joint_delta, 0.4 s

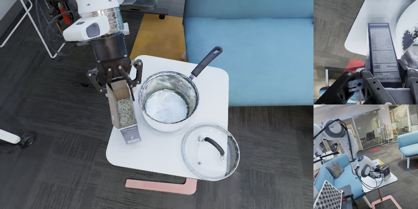R joints 27 48 -5 -129 -5 212 8, 575 242 128, 54 22 -82, -36 93 1, 44. Camera 817 361 591, -45 -5 -89, -11 99 0

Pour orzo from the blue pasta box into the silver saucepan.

R504428495459499460497459
